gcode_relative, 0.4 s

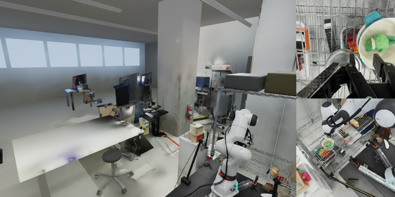R 625 156 91, -1 5 -100, -11 99 5, 32. Camera -1171 -425 1085, 59 77 -24, 79 -61 0

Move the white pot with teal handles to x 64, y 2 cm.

G91 G1 X-0.3 Y0.4 Z-0.3 A0.0 B0.0 C0.0 S32.5
